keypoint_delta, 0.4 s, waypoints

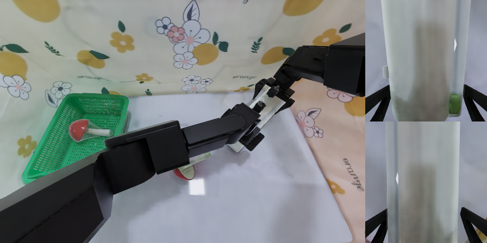R 333 537 394, -29 92 -26, -69 -1 73, 99. L 197 538 262, 19 97 18, 68 0 -73, 98. Base. Camera 610, -1 86 51, 100 1 0

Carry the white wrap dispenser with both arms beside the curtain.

R502500500503500497498500505 L500500500503500497497500503 B500500500
